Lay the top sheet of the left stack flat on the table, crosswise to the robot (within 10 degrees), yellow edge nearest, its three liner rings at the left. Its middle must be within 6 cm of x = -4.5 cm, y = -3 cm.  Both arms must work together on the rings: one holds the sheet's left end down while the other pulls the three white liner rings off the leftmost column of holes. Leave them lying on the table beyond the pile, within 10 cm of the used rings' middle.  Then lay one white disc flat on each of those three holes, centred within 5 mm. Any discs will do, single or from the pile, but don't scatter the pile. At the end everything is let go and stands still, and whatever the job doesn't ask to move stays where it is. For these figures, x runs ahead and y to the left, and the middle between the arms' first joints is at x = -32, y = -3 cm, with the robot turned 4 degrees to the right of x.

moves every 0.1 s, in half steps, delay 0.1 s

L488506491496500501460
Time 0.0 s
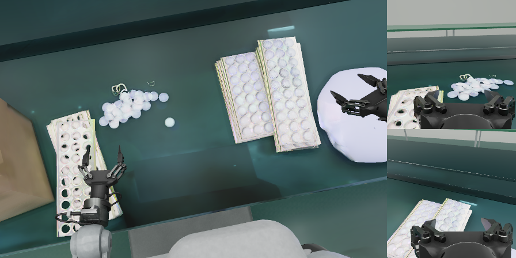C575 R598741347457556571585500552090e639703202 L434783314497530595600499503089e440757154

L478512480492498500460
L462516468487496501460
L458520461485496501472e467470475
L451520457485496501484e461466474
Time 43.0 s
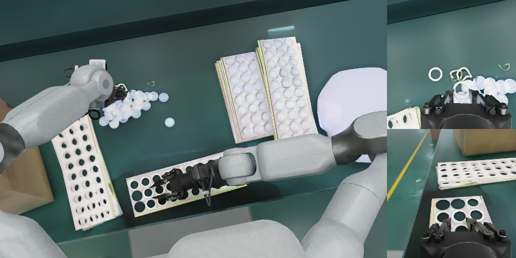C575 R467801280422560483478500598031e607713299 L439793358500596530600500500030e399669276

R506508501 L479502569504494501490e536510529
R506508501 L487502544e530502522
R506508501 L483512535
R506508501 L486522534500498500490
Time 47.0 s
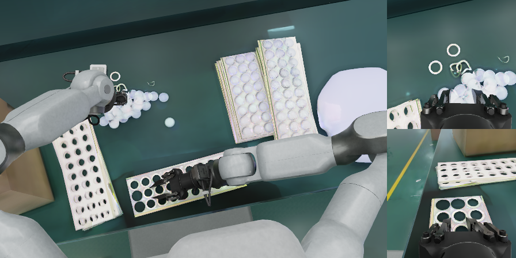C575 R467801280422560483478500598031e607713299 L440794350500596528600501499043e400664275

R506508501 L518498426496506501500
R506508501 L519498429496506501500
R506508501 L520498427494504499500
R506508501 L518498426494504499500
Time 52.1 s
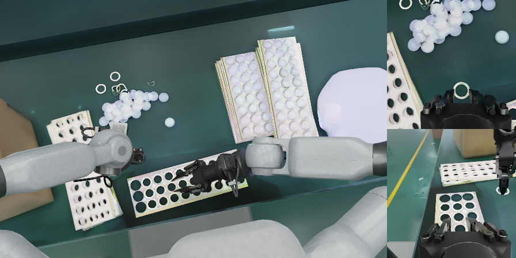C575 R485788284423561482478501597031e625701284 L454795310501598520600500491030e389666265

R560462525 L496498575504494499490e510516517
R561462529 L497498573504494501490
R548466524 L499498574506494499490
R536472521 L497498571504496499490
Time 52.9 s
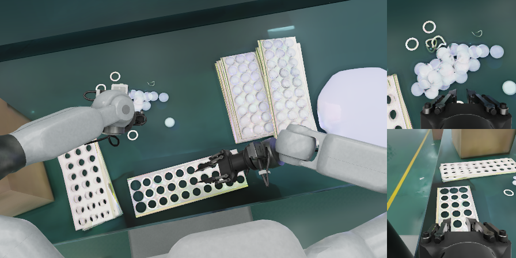C575 R501780289423561482478501598031e636695268 L453794338500597525600501496020e396669274

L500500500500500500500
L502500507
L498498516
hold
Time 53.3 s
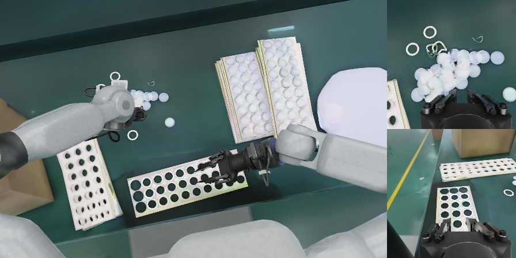C575 R501780289423561482478501598031e636695268 L453794339500597525600500497020e397669274

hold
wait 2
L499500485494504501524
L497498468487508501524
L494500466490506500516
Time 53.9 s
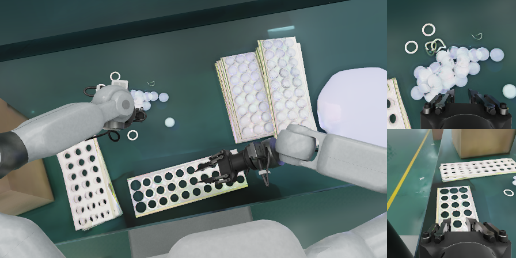C575 R501780289423561482478501598031e636695268 L453794337501598522600500495033e397669274

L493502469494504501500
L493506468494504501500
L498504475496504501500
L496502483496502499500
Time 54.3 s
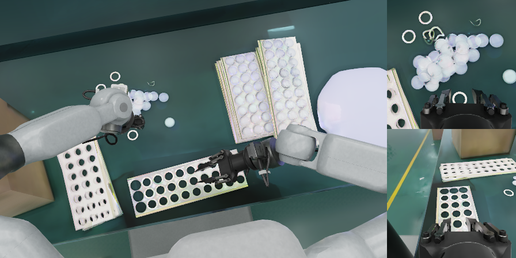C575 R501780289423561482478501598031e636695268 L453795331501599517600500491043e396668273

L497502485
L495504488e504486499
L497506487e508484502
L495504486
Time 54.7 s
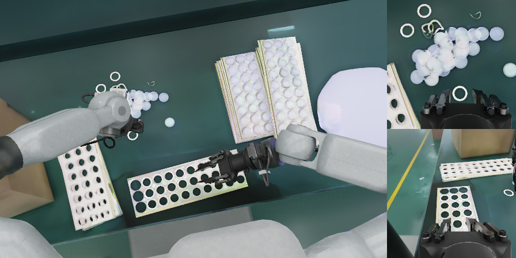C575 R501780289423561482478501598031e636695268 L452796328502599515600499491043e396668272

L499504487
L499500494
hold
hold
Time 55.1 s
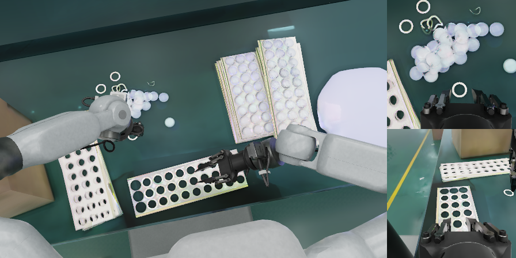C575 R501780289423561482478501598031e636695268 L452797326502599515600499490043e396667272

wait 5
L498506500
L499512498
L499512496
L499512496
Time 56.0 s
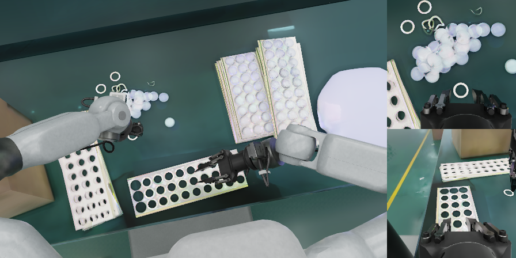C575 R501780289423561482478501598031e636695268 L452797326502599516600500490043e396667272

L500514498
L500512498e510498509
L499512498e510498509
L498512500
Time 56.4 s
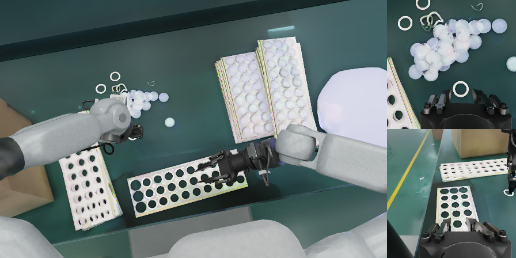C575 R501780289423561482478501598031e636695268 L452800325502599515600499490043e396668273

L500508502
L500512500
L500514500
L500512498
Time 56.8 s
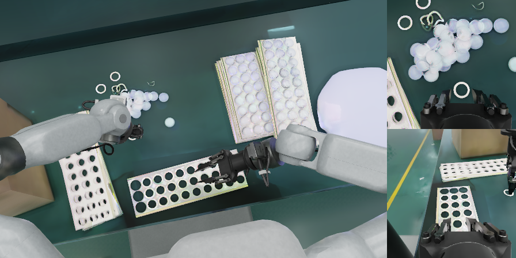C575 R501780289423561482478501598031e636695268 L451801326502599515600500490043e397668274

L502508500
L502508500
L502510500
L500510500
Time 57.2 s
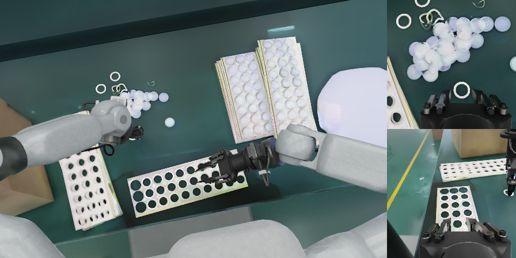C575 R501780289423561482478501598031e636695268 L451803326502599515600500491043e397669274

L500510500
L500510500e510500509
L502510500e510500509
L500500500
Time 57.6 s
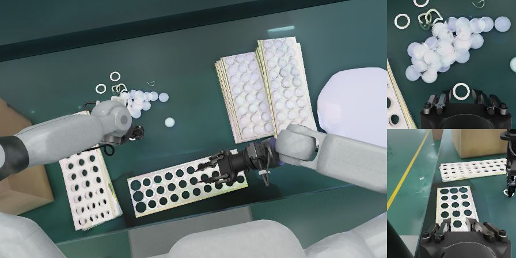C575 R501780289423561482478501598031e636695268 L452804326502599516600499490043e398669275

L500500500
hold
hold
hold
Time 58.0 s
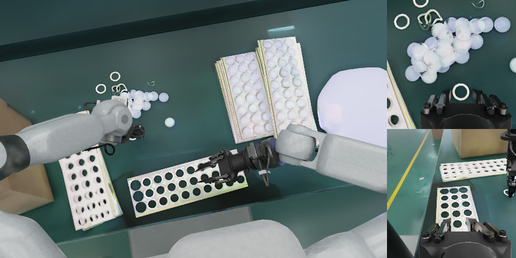C575 R501780289423561482478501598031e636695268 L452804326502599515600499491043e398669275

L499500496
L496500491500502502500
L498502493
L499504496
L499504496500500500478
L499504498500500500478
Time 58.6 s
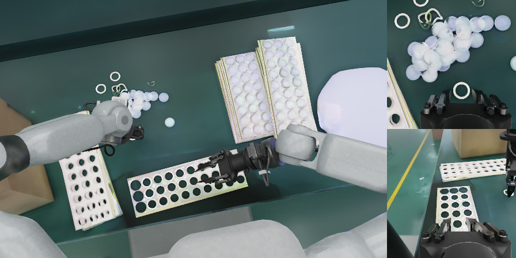C575 R501780289423561482478501598031e636695268 L451804326502599515599500490040e398668275

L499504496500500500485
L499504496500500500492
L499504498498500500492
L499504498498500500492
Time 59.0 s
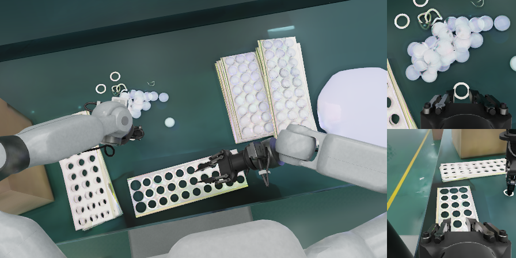C575 R501780289423561482478501598031e636695268 L452804326502599516599500490030e398668275

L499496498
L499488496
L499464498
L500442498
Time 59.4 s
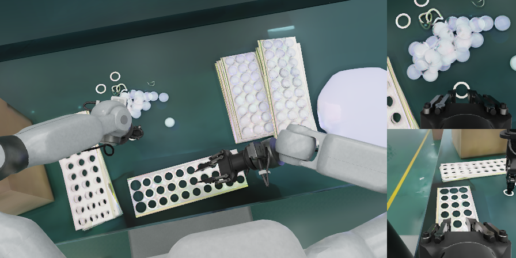C575 R501780289423561482478501598031e636695268 L451802325502599515599500490023e398667274

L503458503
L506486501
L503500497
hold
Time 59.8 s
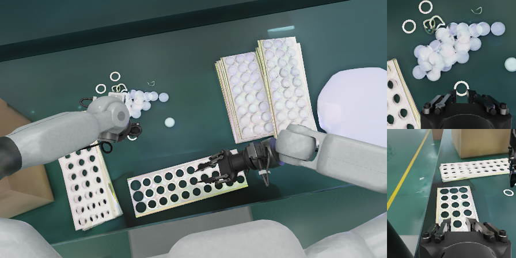C575 R501780289423561482478501598031e636695268 L451796325502599515599500490021e397663272

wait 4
L500510498500500500522
L500520498500500500522
L500526498500500500515
L500524502
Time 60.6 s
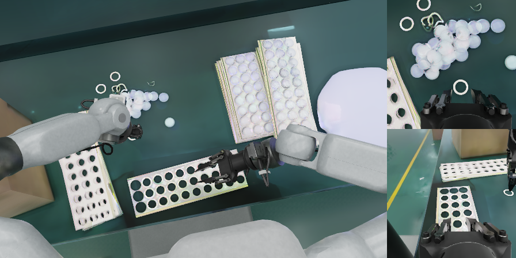C575 R501780289423561482478501598031e636695268 L452798324502599515599500490041e397665273

L497518503
L497516503
L499516504
L500512502
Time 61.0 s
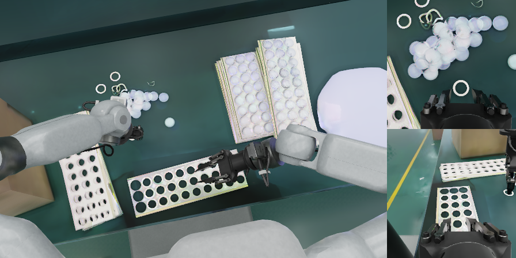C575 R501780289423561482478501598031e636695268 L451801325502599515599500490043e398667274

L498510501
L497510503
L498510501
L500508502
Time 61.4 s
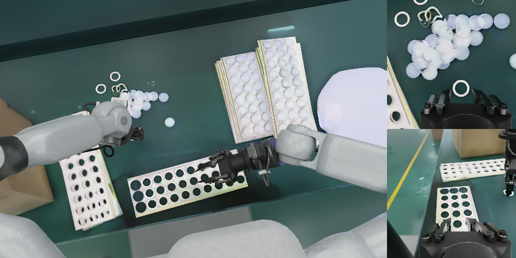C575 R501780289423561482478501598031e636695268 L451803324502599515599500490043e398668274

L500506502
L499504504
L499504504
L498504501
L498504501
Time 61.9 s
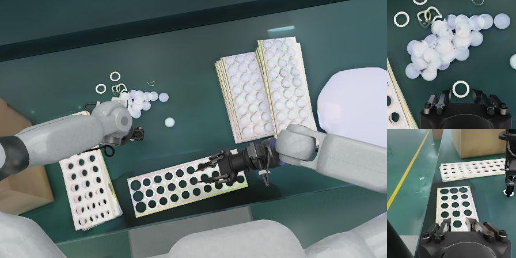C575 R501780289423561482478501598031e636695268 L452804325502599515599500490043e398668275

L498504501
L498504500
L498504500
L498504500
L498504500
L498504500500500500478
L498504500500500500478
L496504499500500502485
L496504499500500502492
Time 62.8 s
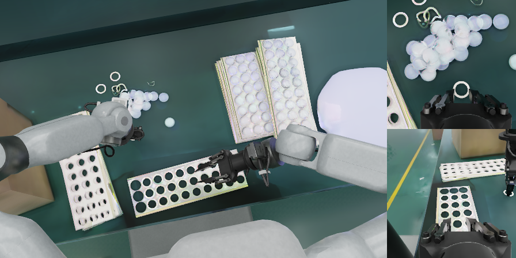C575 R501780289423561482478501598031e636695268 L452804325502599515599499489030e398669275

L496504499500500500492
L496504499500500500492
L496504499
L496504499
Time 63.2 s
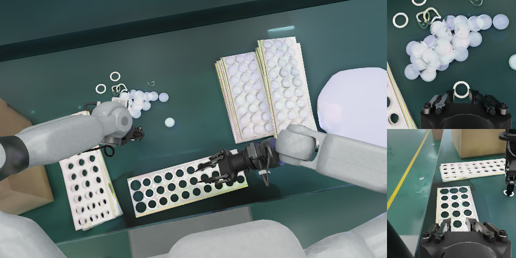C575 R501780289423561482478501598031e636695268 L452804325502599515599499489030e398668275

L496504499
L496504499
L496504499
L496504499
L496504499
L496504499
L496496499
L496488499
L497468503
L502448511
L502448533504498499490
L504454550506498499490
